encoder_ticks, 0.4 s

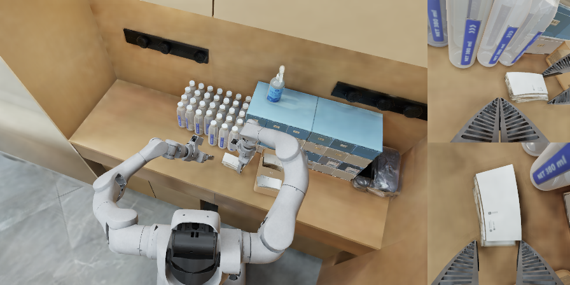R joints 51 -25 -133 -77 82 -53 24, 536 -199 22, 0 -1 -100, 85 -53 1, 71. L joints 5 41 58 -93 -90 51 13, 569 -24 50, 32 -58 -75, -51 -77 38, 0. Camera -166 -39 1351, 54 1 -84, 6 -100 3
2626,1758,539,1177,2978,1444,2319,71,2104,2518,2703,987,1019,2623,2198,0

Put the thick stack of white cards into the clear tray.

2614,1765,540,1188,2977,1448,2319,72,2104,2518,2703,986,1019,2623,2199,0
